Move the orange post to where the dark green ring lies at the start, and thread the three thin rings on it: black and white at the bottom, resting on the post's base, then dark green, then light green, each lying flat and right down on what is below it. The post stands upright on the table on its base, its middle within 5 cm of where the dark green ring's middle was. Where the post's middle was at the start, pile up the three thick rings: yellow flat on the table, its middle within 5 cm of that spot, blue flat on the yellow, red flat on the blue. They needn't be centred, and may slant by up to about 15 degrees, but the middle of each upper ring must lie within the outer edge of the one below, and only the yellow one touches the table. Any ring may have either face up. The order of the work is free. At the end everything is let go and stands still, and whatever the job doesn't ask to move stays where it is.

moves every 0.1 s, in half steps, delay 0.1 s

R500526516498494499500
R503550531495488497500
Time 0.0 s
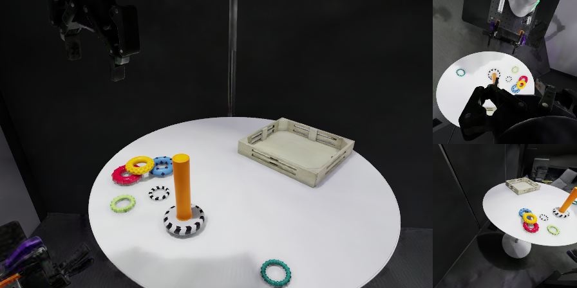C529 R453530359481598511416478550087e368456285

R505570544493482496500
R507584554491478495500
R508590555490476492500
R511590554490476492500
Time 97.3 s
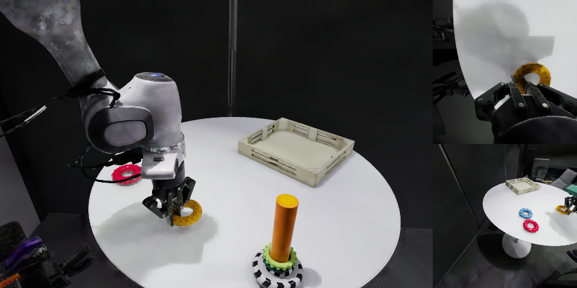C529 R474624380501600500573499568019e414469345

R504526500
R506524501
R506522501
R504516502
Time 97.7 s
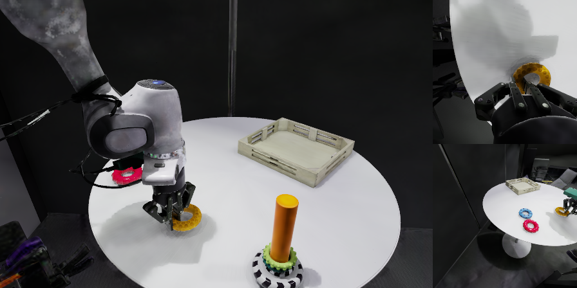C529 R474628380500600500573500568019e415471346

R504514502
R504514502
R504514502
R504516500
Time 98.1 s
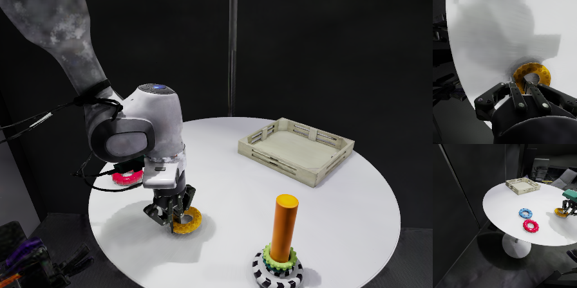C529 R474630380500600500573500568019e416472348

R504514500499500497535
R504512500499500497535
R504510500499500497534
R502508501501500498525
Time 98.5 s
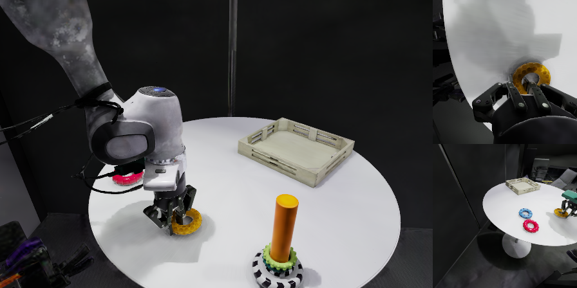C529 R474631380501600500573499568038e417473348

R502504501501500498517
R502502501500500500508
hold
hold
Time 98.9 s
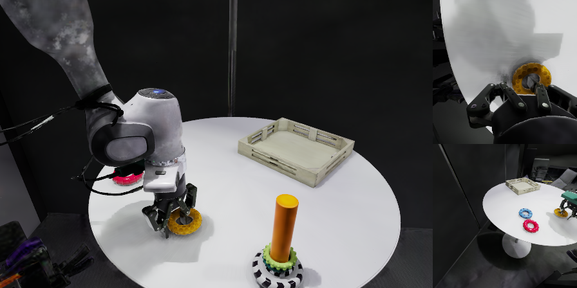C529 R474632380501600500573499568054e416473348

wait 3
R495464497
R491428495
R479416521500494500500
R463410546499490502500
R450424557499488502500
R444444568499488502500
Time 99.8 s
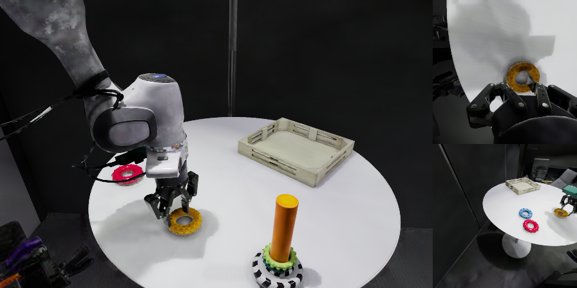C529 R474622386502600501570498572054e412469346

R446462573498486504500
R451474576496486503500
R455478581496484503500
R457480586496484503500
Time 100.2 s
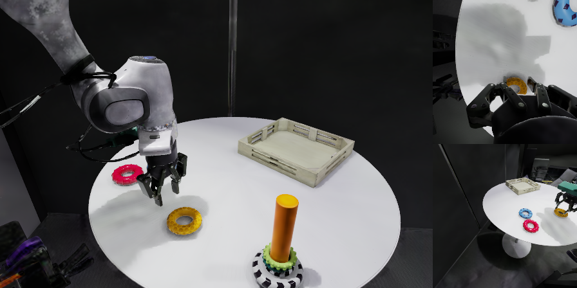C529 R467618398501600502563498577054e407468347

R459484587495484502500
R461488588496484500500
R462492589496484500500
R462494589496484500500
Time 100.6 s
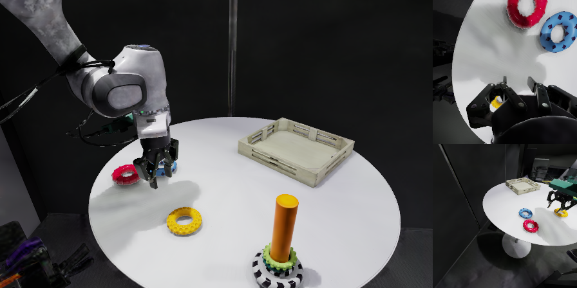C529 R461615411500600503555497583054e405468350

R464498590493484501500
R465502588493484501500
R468506583494486499500
R477508563494490499500
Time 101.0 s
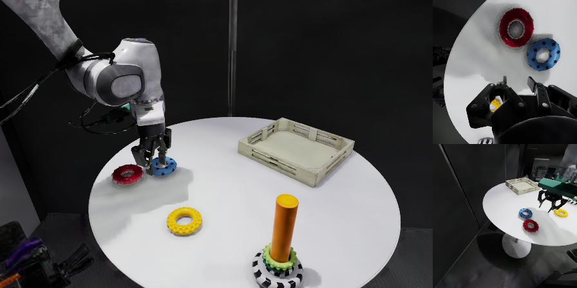C529 R456614425499600503547498588054e403471354

R481514551494494499500
R484516541494498499500
R484516537494502499500
R484514532494502499500
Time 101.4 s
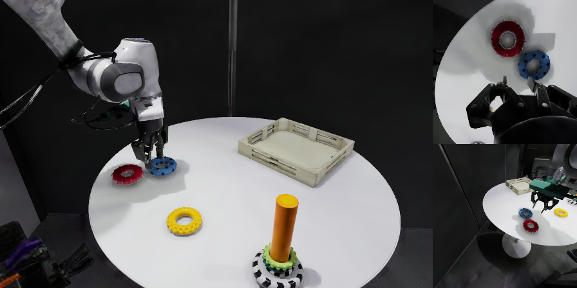C529 R454616432499600503544498590054e403474358

R485512528494502499500
R486510522494502499500
R487508520494504499500
R488508518494504499500
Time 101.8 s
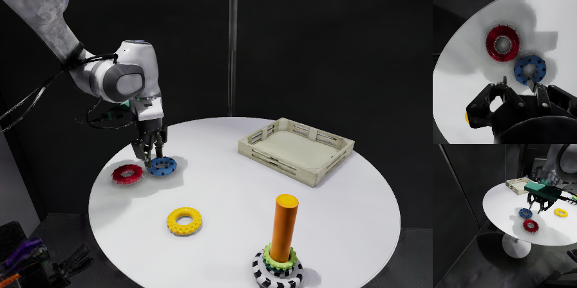C529 R452618436499600503544498590054e403477360

R488506518
R487506516
R488504509
R491502504
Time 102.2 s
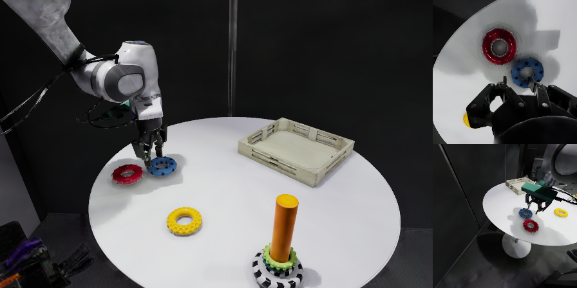C529 R451619439499600502544498590054e402478362

R491500500
R491500500
R494500499
hold
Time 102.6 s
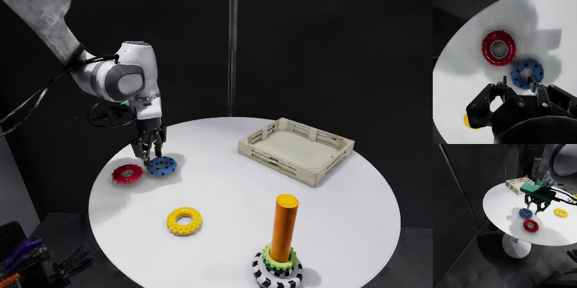C529 R450619439499600501545500589054e402478362

hold
R504500497
R504500497
hold
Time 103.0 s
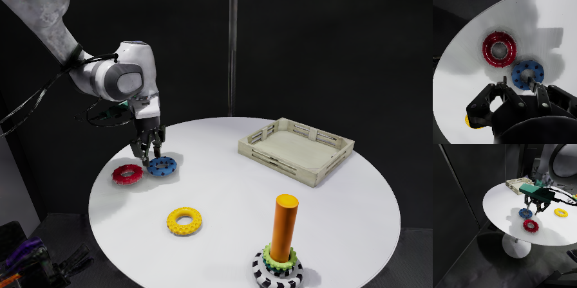C529 R450619439499600500546500589054e402479363

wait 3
R504518502
R505538503
R507558504
R508572507
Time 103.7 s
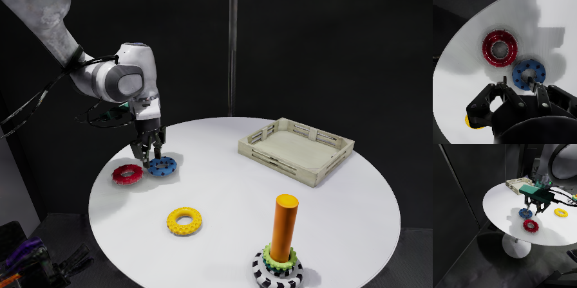C529 R450622438499600498546502589054e402480364

R506564510
R504552514506500501500
R500536516508500502500
R500524516508500502500
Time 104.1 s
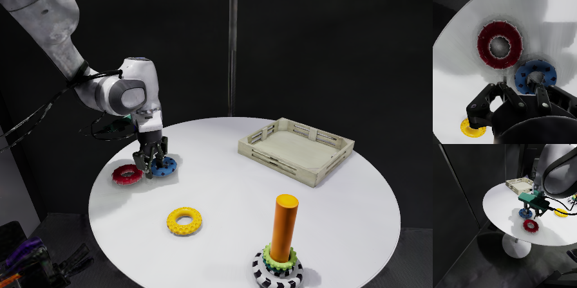C529 R451631437500600497546503589054e403485368

R498518515508500502500
R499516513508500502500
R498516512508500502460
R497520510508500502460
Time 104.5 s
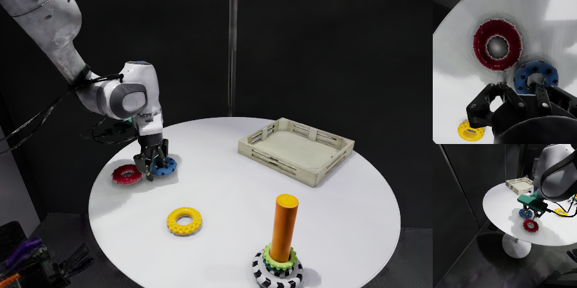C529 R452632438501600497546502589051e403486369

R496522507507500504460
R494526503504498505460
R492528498504498505468
R491530495504498505477
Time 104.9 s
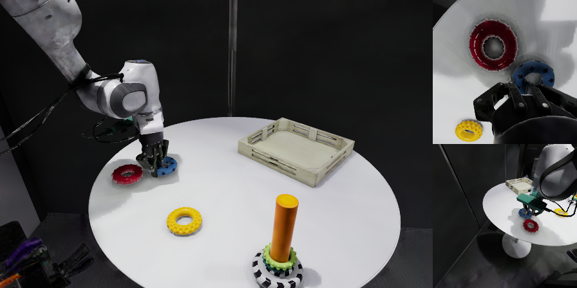C529 R452631440502600499546500589021e403486369

R491490495504500505480
R491452495504500505480
R502424467504500505480
R512400436
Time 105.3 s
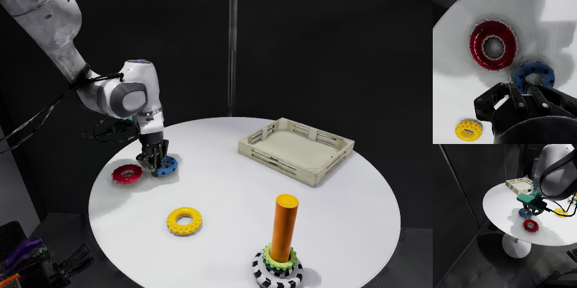C529 R453629440502600499546500589021e403484367

R519410408
R518432389502498505490
R515456382502496505490
R504474406503496506490
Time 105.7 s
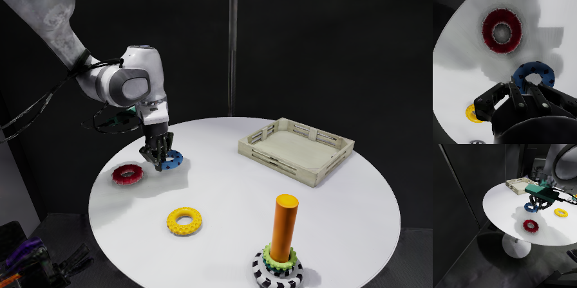C529 R459620429502600499547501588021e403477361

R506478410504496505490
R512478413505498503490
R517476407508498502490
R512478424508498502490
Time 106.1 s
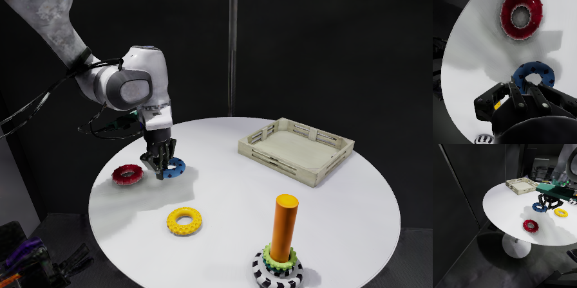C529 R462619416500600496546503588021e404473356

R514476421509498500490
R515474419509498500490
R518474409509496500490
R511476426509496500490
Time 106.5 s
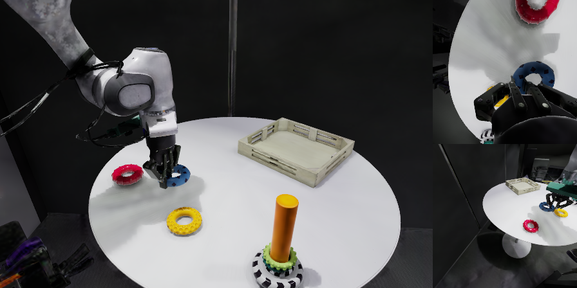C529 R467618405500600496546503588021e405470352

R513478423509498500490
R514480421509498500490
R517482416509498500490
R515484428509498500490
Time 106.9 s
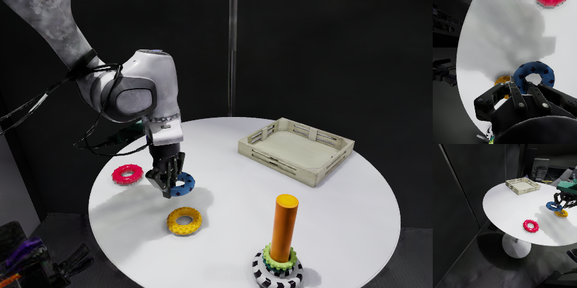C529 R471617394500600496546504589020e407468348

R512488436509498500490
R507490447510498499490
R505492455510498499490
R502494460510498499490
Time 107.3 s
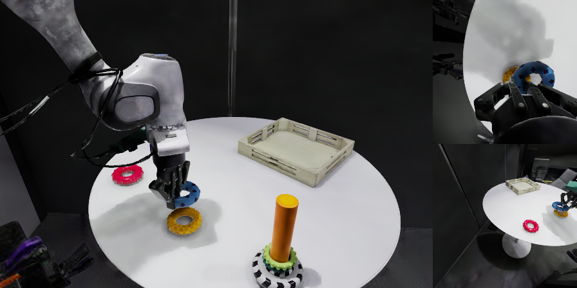C529 R474618385499600496546504589020e409467345

R501492466510498499490
R501490473510498499490
R500490475510498499490
R501490478510498499490
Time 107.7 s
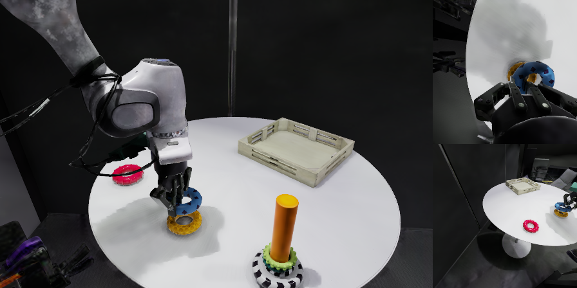C529 R475619381499600497546503589020e410467344

R498490478509498500490
R498490478507498499490
R497488485508498498490
R494488490508498498490e502486471
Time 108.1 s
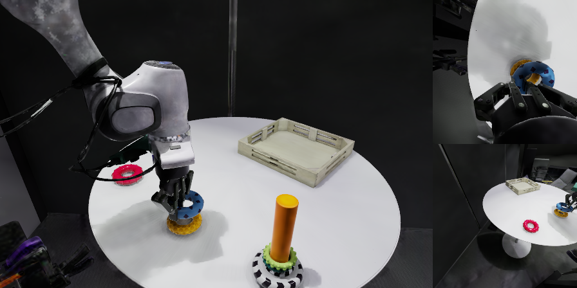C529 R476619379499600497546503589020e410467343

R494488494508498498490
R494486494508498498490
R494484494508498498490
R494484494508496498490
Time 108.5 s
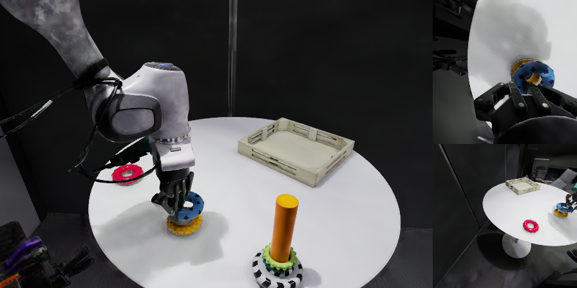C529 R476619378499600498547502588020e411466342

R491486495505496498490
R493488496
R496492498
hold
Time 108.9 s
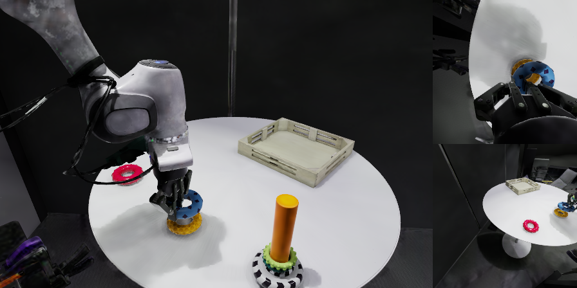C529 R475617378499600501545500589020e411465340

hold
R503506499
R503506499
R503506499
R503506499
R503506499
R504506500
R504506500
R504506502
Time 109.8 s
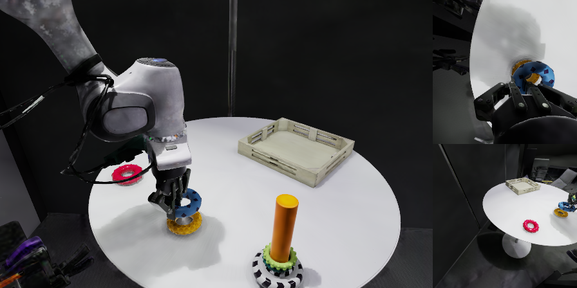C529 R475617378499600501545500589020e410465339

R504504502
R505502503
R504500505
R504498505
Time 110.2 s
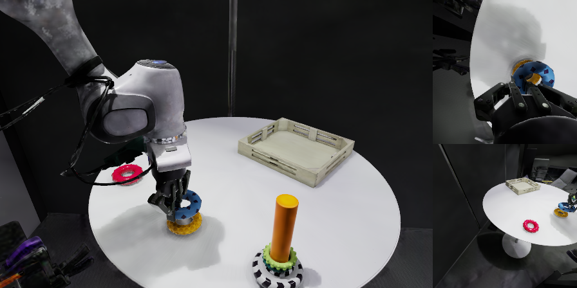C529 R475618377499600500545500589020e410465340

R503498504
hold
hold
hold
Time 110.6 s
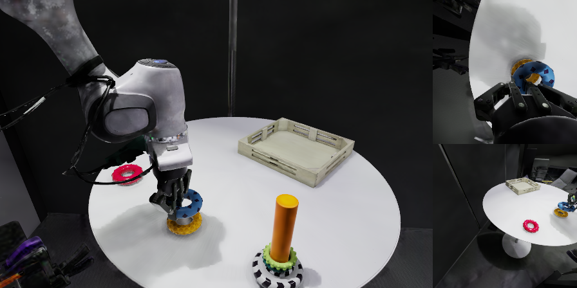C529 R475618378500600500545500589020e411465340

hold
R500514500
R501526498
R503534499
R504532502
R503528504
R504524505
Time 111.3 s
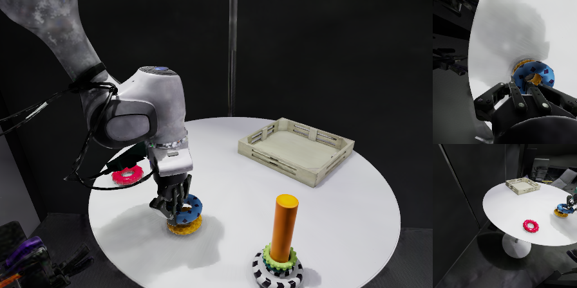C529 R475622377500600499545501589020e412467342

R504516505
R504514505
R503514504
R503514504
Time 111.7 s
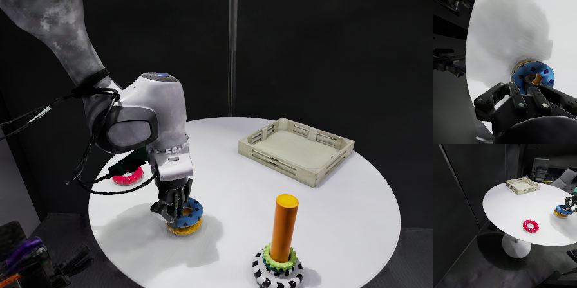C529 R475624377500600498546502589020e414469344

R501516503
R503514504504500500534
R503510504504500500534
R503508504504500500533
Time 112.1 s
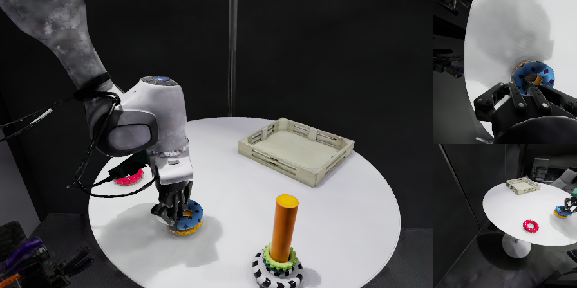C529 R475626377500600499546501589030e415470345

R501506503504498500524
R501504503504498500515
R502502501504498500506
hold
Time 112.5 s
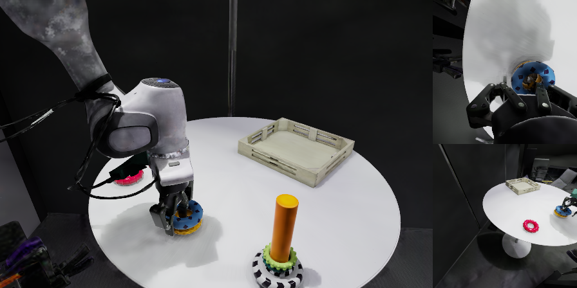C529 R476626378500600500546501589054e415470345

hold
hold
hold
R492460498
